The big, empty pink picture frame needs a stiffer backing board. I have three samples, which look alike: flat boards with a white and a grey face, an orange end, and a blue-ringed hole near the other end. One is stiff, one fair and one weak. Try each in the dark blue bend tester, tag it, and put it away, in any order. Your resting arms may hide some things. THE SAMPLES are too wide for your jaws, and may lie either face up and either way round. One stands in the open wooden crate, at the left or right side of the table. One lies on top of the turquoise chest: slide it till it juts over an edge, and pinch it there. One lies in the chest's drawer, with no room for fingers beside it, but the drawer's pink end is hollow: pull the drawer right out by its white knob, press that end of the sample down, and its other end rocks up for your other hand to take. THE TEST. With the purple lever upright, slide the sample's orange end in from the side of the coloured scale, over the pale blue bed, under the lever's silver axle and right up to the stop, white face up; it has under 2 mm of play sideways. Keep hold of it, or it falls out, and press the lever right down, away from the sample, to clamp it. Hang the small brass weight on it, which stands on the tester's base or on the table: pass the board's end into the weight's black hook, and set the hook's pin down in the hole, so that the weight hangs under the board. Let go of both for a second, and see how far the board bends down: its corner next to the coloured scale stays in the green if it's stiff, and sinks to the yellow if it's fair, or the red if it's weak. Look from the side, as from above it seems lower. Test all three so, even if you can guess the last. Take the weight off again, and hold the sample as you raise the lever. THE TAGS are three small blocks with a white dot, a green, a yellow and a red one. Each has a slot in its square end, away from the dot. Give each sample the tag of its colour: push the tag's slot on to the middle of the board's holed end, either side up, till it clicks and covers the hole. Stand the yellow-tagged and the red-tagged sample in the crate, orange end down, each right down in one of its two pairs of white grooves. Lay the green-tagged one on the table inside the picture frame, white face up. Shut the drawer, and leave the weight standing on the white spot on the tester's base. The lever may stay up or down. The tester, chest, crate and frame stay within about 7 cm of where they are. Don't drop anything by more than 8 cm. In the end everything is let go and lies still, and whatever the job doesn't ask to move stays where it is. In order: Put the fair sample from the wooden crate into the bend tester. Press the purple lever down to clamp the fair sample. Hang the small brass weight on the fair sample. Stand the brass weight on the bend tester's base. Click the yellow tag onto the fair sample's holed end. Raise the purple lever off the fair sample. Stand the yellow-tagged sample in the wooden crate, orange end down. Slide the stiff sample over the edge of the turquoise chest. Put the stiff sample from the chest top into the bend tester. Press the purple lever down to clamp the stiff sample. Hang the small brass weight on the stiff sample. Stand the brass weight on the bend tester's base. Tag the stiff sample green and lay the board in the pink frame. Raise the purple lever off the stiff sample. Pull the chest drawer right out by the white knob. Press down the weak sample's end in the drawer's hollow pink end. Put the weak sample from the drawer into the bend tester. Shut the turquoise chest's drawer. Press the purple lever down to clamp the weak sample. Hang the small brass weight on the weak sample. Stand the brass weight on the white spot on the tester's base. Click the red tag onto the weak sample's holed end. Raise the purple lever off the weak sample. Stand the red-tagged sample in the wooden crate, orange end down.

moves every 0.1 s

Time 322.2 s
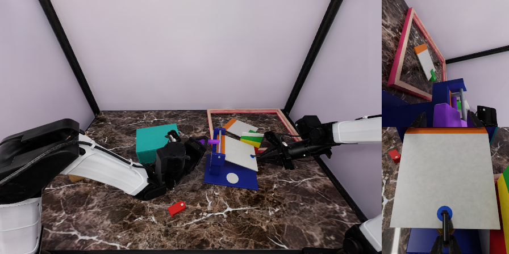C540 R563620346416552515517500599006 L513606356553514584531405496042

R505464499503500505495
R502465499502499504495
R500467499501499504495
R499472500502500504495
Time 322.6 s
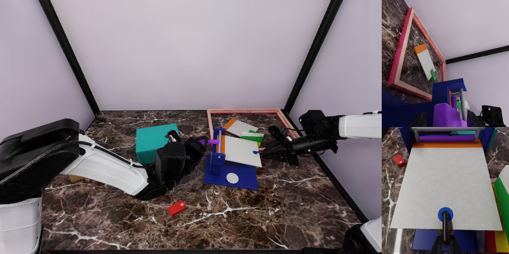C540 R564614346416552513516501599006 L513606356553514584531405496042

R500477500503500504495
R500481500503500504495
R500483501503500504495
R500484502503500504495
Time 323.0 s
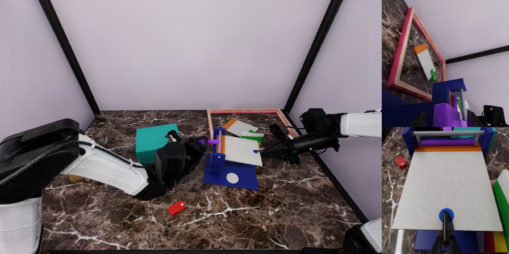C540 R564613345416552513516501599006 L513606356553514584531405496042

R499484501503500504495
R499485502504500504495
R499487502503500504495
R499491502502500503495
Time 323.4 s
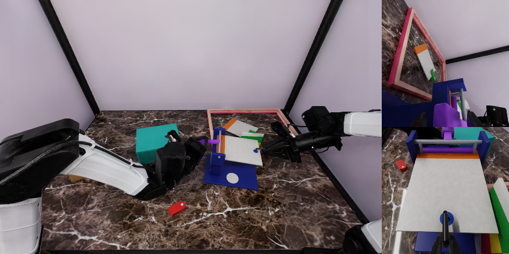C540 R564610345415550514516499599006 L513606356553514584531405496042

R500496502
hold
hold
hold
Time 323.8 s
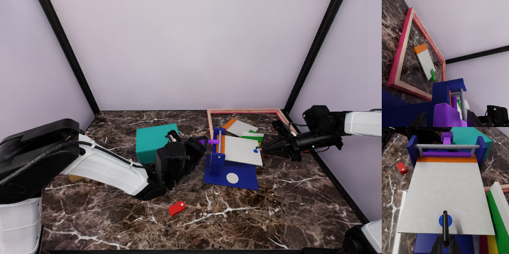C540 R564609346414549515516499599006 L513606356553514584531405496042

hold
R509504496499503500495
R518507492498505500495
R524511488498509499495
R524516483498510498495
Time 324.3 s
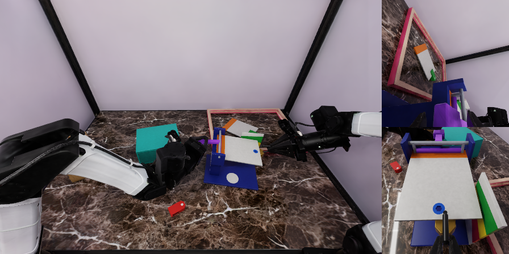C540 R569609346415549521523498597006 L513606356553514584531405496042

R510522475497511497495
R499526475498512496495
R493529476498516496495
R493531481497519495495
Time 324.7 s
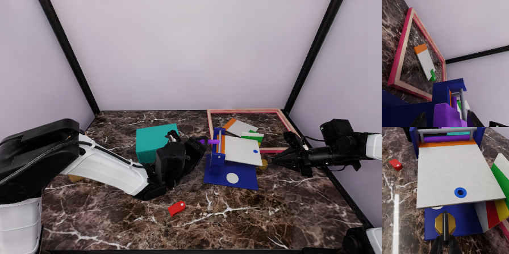C540 R569613336418549529533498595006 L513606356553514584531405496042

R492529486497523495495
R492527491497526495495
R491523495497528495495
R491519500497530496495
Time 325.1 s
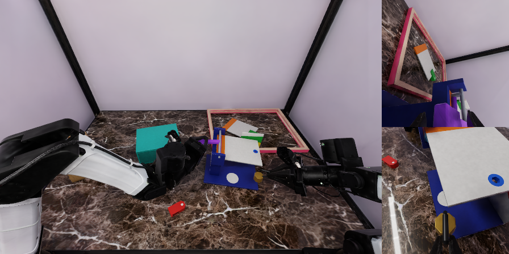C540 R564619328425552539546499589006 L513606356553514584531405496042

R493515505497532496495
R495514508497533497495
R498512510498533497495
R500511513499533498495
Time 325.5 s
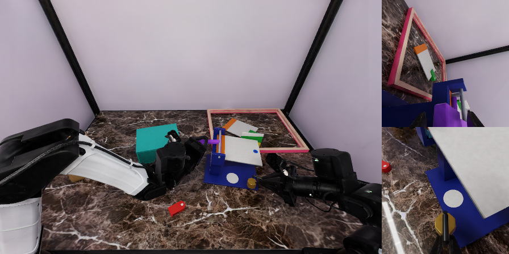C540 R557622323433557548559500581006 L513606356553514584531405496042

R501512515501533498495
R502511516502534499495
R499506520505535501495
R496499523508536503495
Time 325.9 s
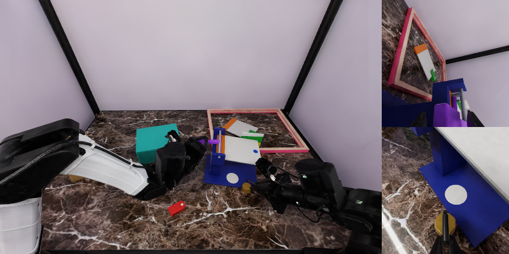C540 R553627321445562556571500570006 L513606356553514584531405496042

R493495526511537505495
R491489528513538508495
R490483532515540510495
R487475536517541512495
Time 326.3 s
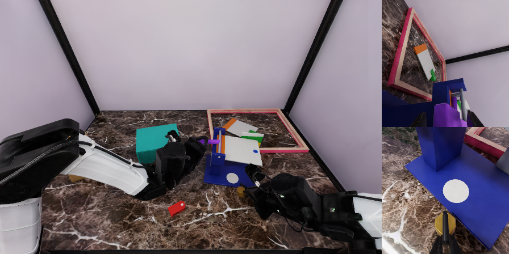C540 R548633322461564566584495554006 L513606356553514584531405496042

R488474537517542511495
R491477534517542510495
R501476532516536509495
R510478532517535507495
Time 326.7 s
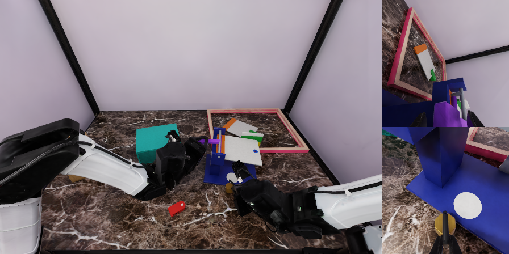C540 R538633324471562573593498538006 L513606356553514584531405496042

R518481532518533505495
R518483531518532502495
R520482528518528501495
R523485524517524500495
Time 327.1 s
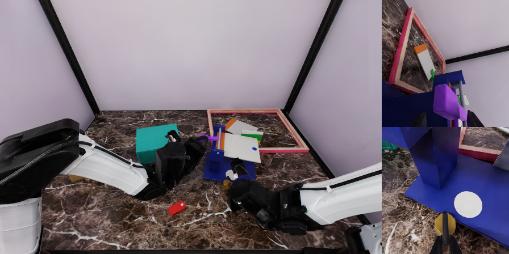C540 R536633327479561577597502525006 L513606356553514584531405496042

R524488521516520499495
R524491521516519498495
R524494521516518498495
R525494520515517497495
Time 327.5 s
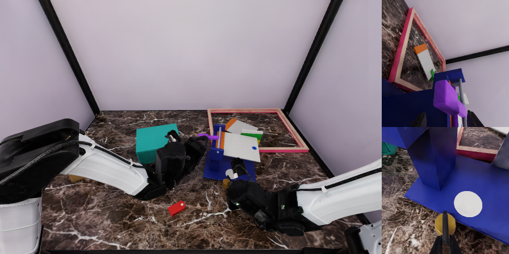C540 R536633328480558579598503522006 L513606356553514584531405496042

R525493518514516497495
R526493516513515496495
R527493516512515496495
R527493516512515496495
R527493516513515496495
R527493516512515496495
R527493516512515496495
R527493516512515496495
R526486515512515496495
R526480514512515496495
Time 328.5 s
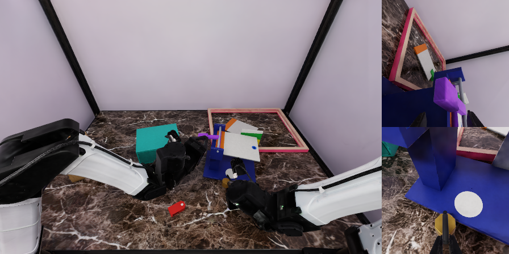C540 R536633329481558579598503521006 L513606356553514584531405496042

R526473513512515496495
R526467512513515496495
R522468513513514498495
R519473513513514499495
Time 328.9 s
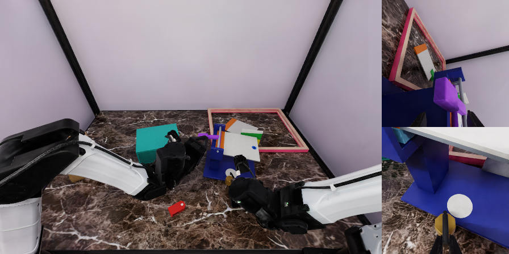C540 R538629329484557580598501519006 L513606356553514584531405496042

R516480512512512499495
R515484511511512499495
R514484511511511500495
R513483511511511500495
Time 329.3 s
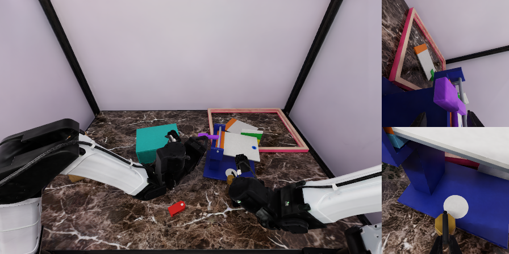C540 R540629329487557581599499517006 L513606356553514584531405496042

R512484511511510500495
R510485510510509500495
R509487508509507500495
R507489507507506500495
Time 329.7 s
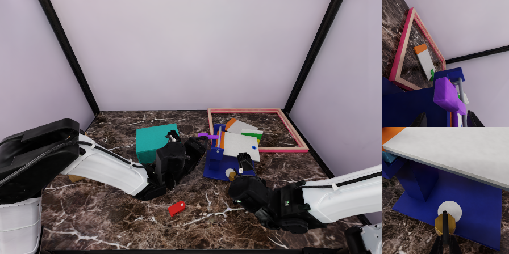C540 R541627331491552585599499512006 L513606356553514584531405496042

R505491505506504500495
R503494503504503500495
R502497502
hold
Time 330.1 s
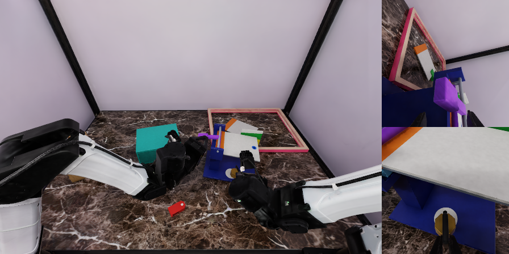C540 R542625332494548587600499508006 L513606356553514584531405496042

hold
R500502499
R500502498
R500503498
R500502498
R500502499
R501502499
R501502499
R500502499
R500502499
R500502499
R500506505498500499495
R500510511497501499495
R499512514497501499495
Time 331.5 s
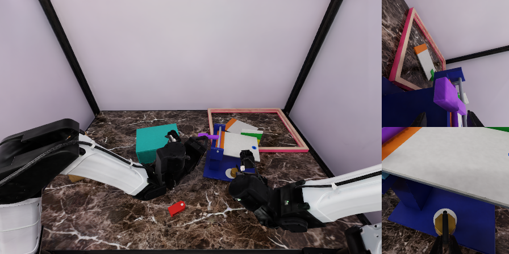C540 R543625333495549587600499507006 L513606356553514584531405496042

R498513517
R494508512
R492505511
R491504510
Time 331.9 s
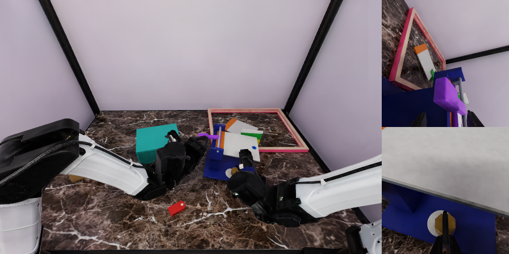C540 R544628336497550586600498505006 L513606356553514584531405496042

R492505510499499501495
R494507508
R494508506500499500495
R495507504
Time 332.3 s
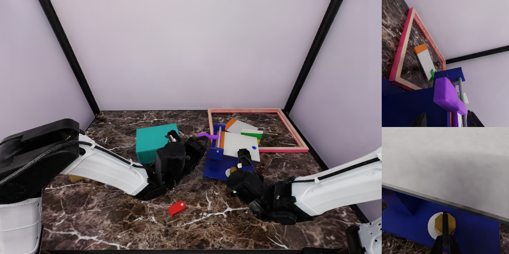C540 R543630338497551586600498505006 L513606356553514584531405496042

R495508503
R495507502
R496506502
R497505502
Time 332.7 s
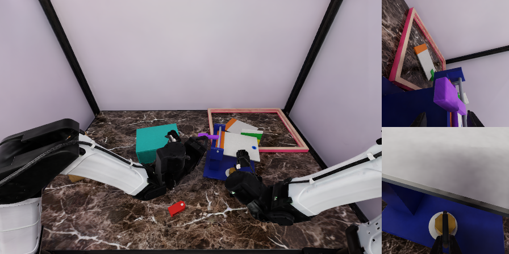C540 R543631338497551586600498505006 L513606356553514584531405496042

R497504502
R497503502
R497503502
R498503501
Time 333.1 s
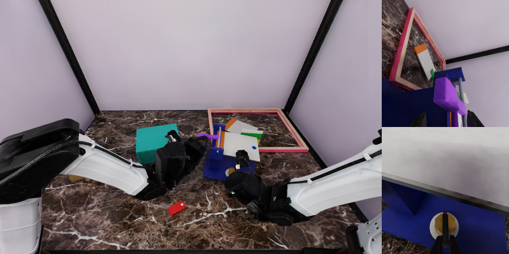C540 R542631338496550586600498505006 L513606356553514584531405496042

R499502501
R499502500
R500502500
hold
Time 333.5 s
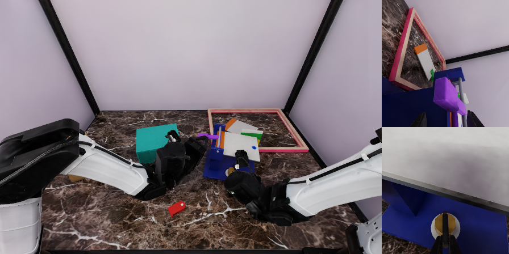C540 R542632338496550587600498506006 L513606356553514584531405496042

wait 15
R501502499500500499535 L491499488500500501500
R501502499500500499535 L482499476500500502500
R501501499500500500530 L474498465500500503500
L481485473
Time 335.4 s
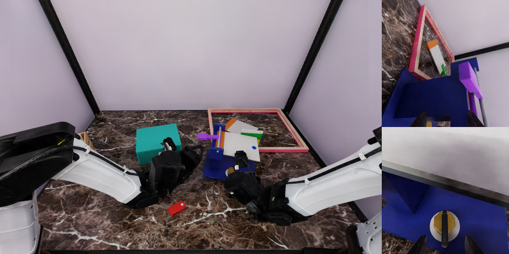C540 R542633338496551586600497506039 L508612348554520582538407498042

R500497501 L476472492505498501500
R500497501 L467470510506497506500
R500497501 L457477517505496512500
R500491491 L453477520506497516500
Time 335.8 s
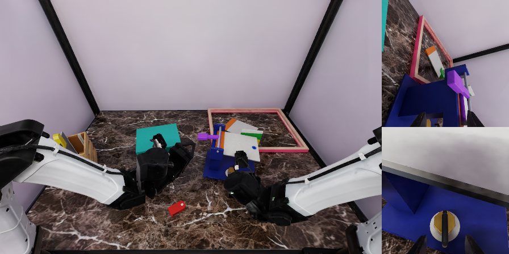C540 R542633338496551586600497506040 L499604349551519584540409496042

R500484481502500501500 L455479517506499519500
R500481476 L461487512505501520500
R500481473502496499500 L462488511505501522500
R503487476500494497500 L462488512505501522500
